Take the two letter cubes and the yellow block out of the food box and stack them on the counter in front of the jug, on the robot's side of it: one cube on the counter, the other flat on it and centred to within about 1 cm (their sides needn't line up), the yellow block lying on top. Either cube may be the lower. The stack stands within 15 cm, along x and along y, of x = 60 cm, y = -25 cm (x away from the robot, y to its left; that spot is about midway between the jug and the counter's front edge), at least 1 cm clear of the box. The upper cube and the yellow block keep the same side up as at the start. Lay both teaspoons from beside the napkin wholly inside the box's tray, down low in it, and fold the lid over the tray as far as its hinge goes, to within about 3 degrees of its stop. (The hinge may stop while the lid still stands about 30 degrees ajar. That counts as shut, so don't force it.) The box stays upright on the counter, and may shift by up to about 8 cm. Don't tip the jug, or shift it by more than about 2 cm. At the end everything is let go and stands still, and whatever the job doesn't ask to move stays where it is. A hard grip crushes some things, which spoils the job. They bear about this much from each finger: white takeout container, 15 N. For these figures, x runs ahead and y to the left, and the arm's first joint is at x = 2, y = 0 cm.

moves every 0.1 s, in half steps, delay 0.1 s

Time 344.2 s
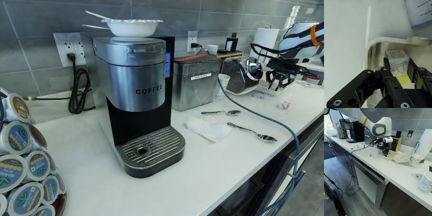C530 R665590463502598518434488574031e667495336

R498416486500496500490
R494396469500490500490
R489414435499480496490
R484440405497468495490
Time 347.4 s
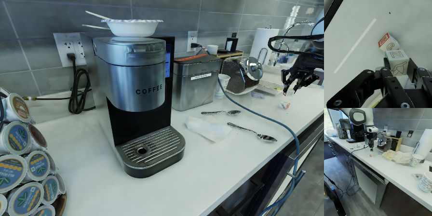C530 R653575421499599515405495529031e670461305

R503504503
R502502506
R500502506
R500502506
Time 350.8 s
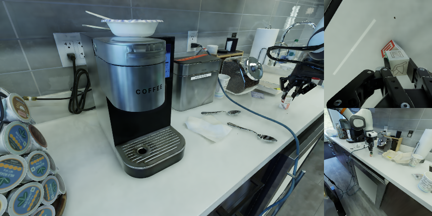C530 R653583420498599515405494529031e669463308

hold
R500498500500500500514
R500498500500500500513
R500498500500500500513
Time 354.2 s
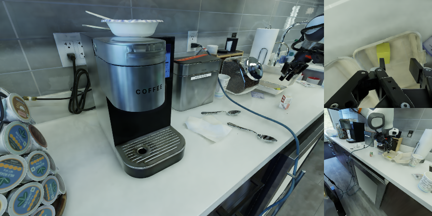C530 R672573460485595527404493473044e679480327

R501518537501490502500
R501518535500492500500
R500518533498492501500
R497520528
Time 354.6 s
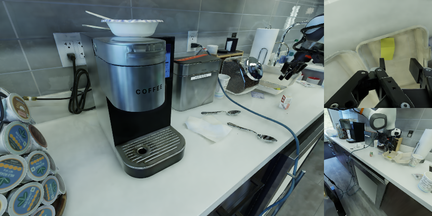C530 R673573463484595528405493469044e681483330

R495520522
R494520518
R493518514
R495518514
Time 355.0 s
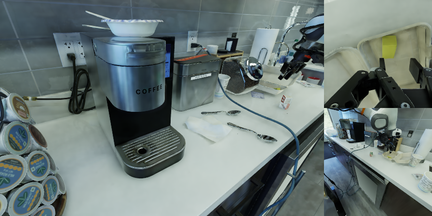C530 R674574465483595527406493468044e681484331

R495516512
R497514513
R497510511
R498504507
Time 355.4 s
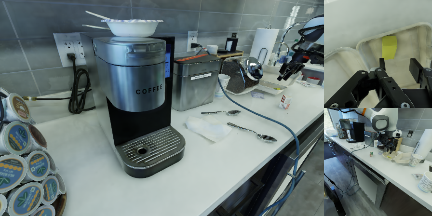C530 R673575466483595526406492467044e681486332

hold
hold
R499496496
R499498496
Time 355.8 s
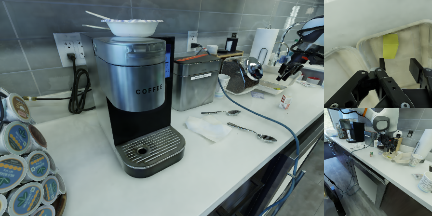C530 R673576467483595526406492467044e681488333

R499500496
R499500496
R501500496
R501500496
R501500496
R501500496
R502524508
R502544516
R501546520500498500500
R502554522
R500550525
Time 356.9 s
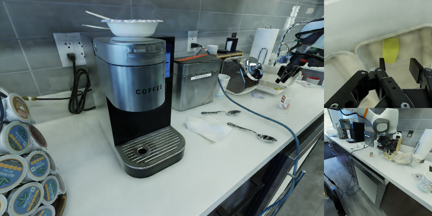C530 R673580466483595525406492467044e681490334

R500544525
R498536525506500500500
R498530525506500500500
R498526523508500500500
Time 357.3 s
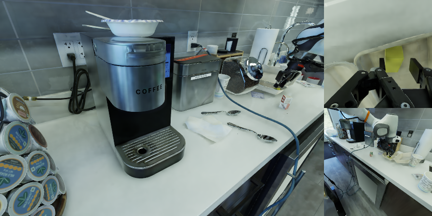C530 R673587466483596523406491466044e681493336

R498522523508500500500
R497520521506502500500
R497520519506502500500
R497520519506502500500
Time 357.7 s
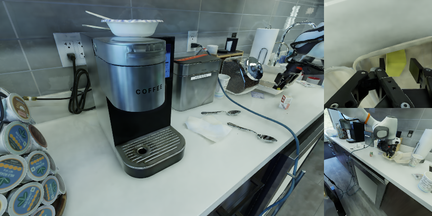C530 R673590467483596523406492466044e681495337

R497516519506502500500
R499512519506502500500
R499508519506502500500
R499504519507502502500
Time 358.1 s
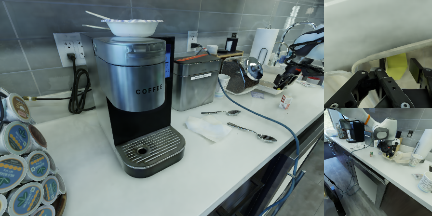C530 R673592467483596523406492466044e681495337

R499504519507502502500
R499504519506500500500
R500504516
R499504513
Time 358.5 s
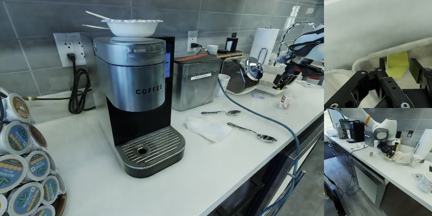C530 R672592468483595525406492467044e681496337

R500502508
R501500504
hold
hold
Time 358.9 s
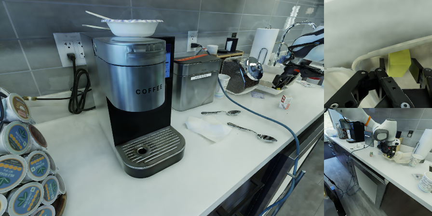C530 R672592469483595526406492466044e681497338

hold
R501500498500500500460
R501500498500500500460
R501500498500500500460
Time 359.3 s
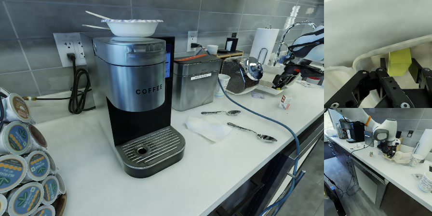C530 R672592469483595526406492466037e681497338

R499500498500500500468
R499500498500500500471
R499500498500500500471
R499500498500500500471
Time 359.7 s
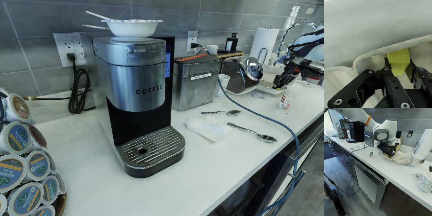C530 R672592469482595527406492466029e681497338

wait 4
R501470498
R501442498
R492408475
R483382451
R472402416497500497490
R465432389495502495490
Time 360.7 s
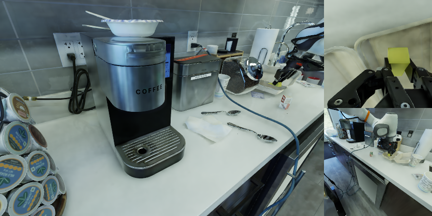C530 R671581470482594530406493465029e681492335

R461464372494502493490
R472484394495504495490
R479492394497506495490
R481490393498508494490
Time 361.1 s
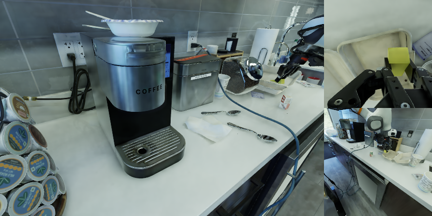C530 R665575458482594529407494463029e678479326

R479486388498508494490
R484482405498508494490
R481478404498508494490
R481476402500508494490
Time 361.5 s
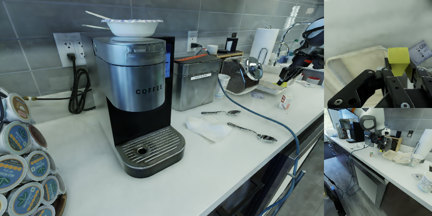C530 R660575447484594529407495463029e677471319

R480478398500508494490
R485480411501508496490
R489480418501508496490
R494480427501508496490
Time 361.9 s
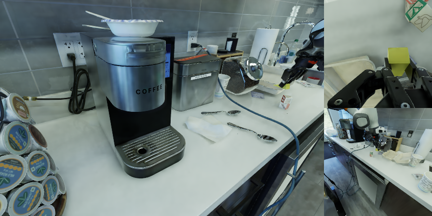C530 R656574436485594529407497463029e675464311

R498482436501508496490
R498484445501508498490
R500484452499508498490
R502484460499508498490
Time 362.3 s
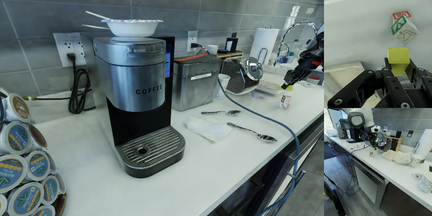C530 R653573429486594530407498463029e675460305

R502484467499508498490
R503486470501508498490
R501486471501508498490
R501486471501508498490
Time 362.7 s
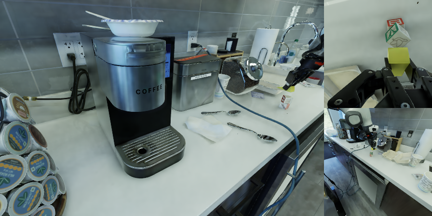C530 R652572425487595530407499463029e674459302

R504486476499508498490
R506486482500508500490
R509486487500508500490
R510488491500508500490
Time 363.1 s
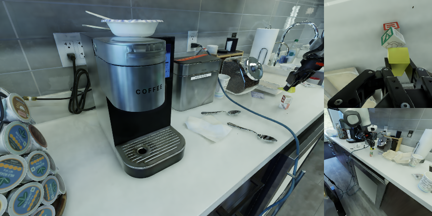C530 R651572423487595530407499463029e674458300

R509488494500508500490
R509488494500508500490
R507488494502506499490
R505492495
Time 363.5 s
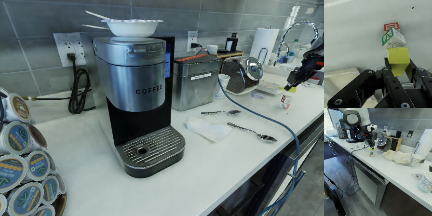C530 R652571422488595530406499465029e674457300

R501496496
hold
hold
hold
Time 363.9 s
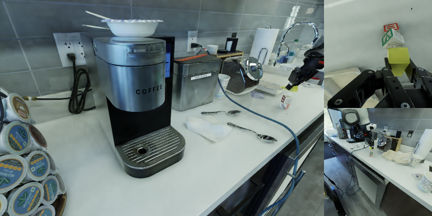C530 R652570421488594531406499466029e674457298

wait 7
R503512497
R504522493
R506528490
R506528490
R505524495
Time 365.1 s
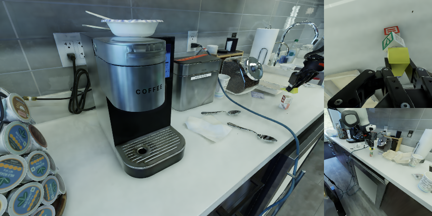C530 R653572420489594531406500466029e674457298

R503522497
R504522499
R502518499
R502518499
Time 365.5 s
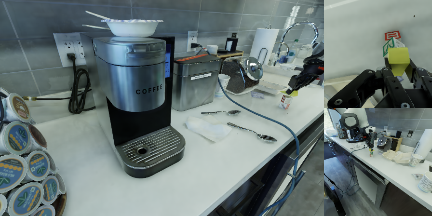C530 R653575420489594531406500466029e674457299

R502518501
R501512502
R501510502
R501506502
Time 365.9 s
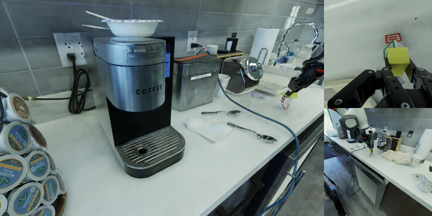C530 R654577419489594531406500467029e674458300

hold
hold
hold
R500502500499498502516
R500502500499500502516
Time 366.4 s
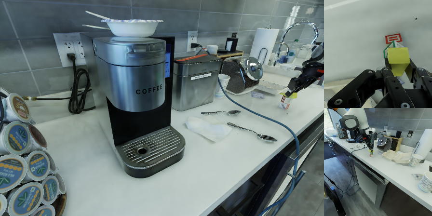C530 R654578419489594531406500466029e674458301

R500500500498500501516
R498500501500500500510
hold
hold
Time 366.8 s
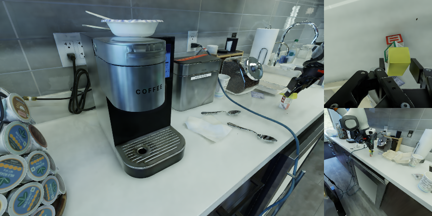C530 R654578419489594531406500467045e674458301

hold
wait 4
R500472500
R500442500
R482428480500496500500
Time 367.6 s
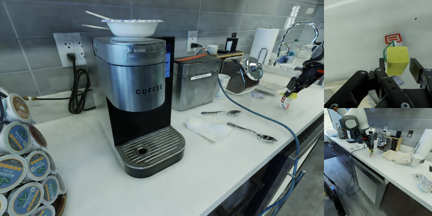C530 R653577420488594531406500466045e674458300

R464424456498492501500
R456432441498490501500
R447454423498488499500
R443474409498486499500
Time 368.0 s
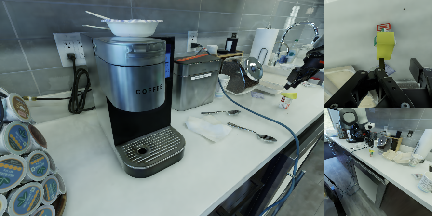C530 R648568418486594532407499463045e674455295

R441490402498486499500
R440494398499486498500
R440494402500486500500
R441490406502486501500
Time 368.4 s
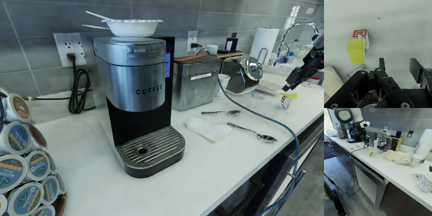C530 R638567407484594530410499455045e674453288

R441488408504488501500
R441488408505488503500
R439488408505488503500
R439490408503488503500
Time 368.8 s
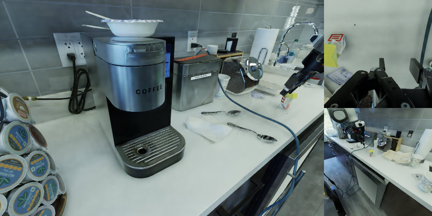C530 R628567396481594530414499448045e673451281

R440488410505488503500
R440488412505488503500
R440488412505488503500
R440488412503488503500
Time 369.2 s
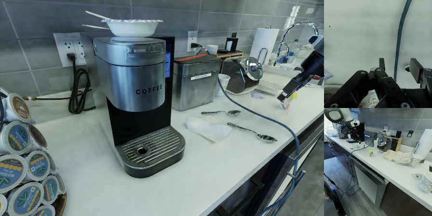C530 R617566385478593529419500441045e673450274

R441488414503490503500
R441488414503490505500
R441490416503490505500
R444490419503492505500
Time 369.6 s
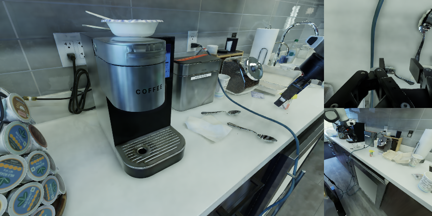C530 R607566374475593528424499435045e673449269

R461490438503496503500
R469490446503498503500
R475490453503498503500
R476490457
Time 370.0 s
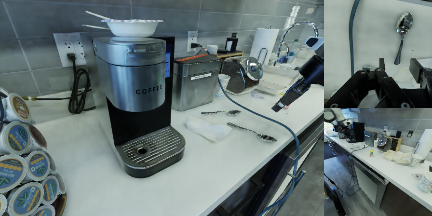C530 R599566365473592528428500430045e673449266

R477490460501500504500
R483490465
R486490469501502504500
R489490472
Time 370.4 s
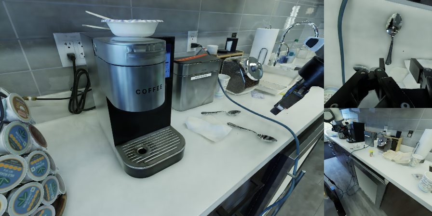C530 R596566361472592527431500428045e674449264

R489490472
R489490474501502504500
R489490474
R494490479
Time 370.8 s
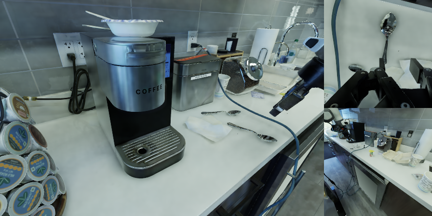C530 R593566359471592527432500427045e674449264

R497492482
R500492485501506504500
R503492487501506504500
R503492487501506502500
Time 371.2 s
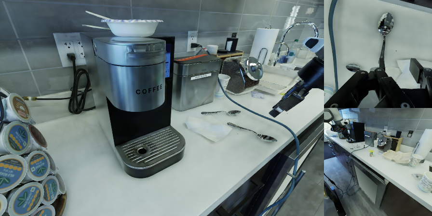C530 R593566358471592527432500427045e674449263

R503490487
R501490487
R502492491
R503496495
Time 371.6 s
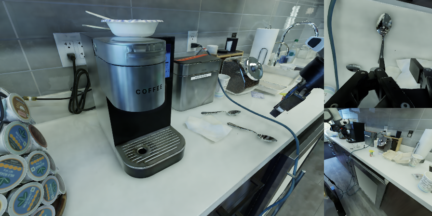C530 R593565357471592528431499428045e674449262

hold
hold
hold
R499502502
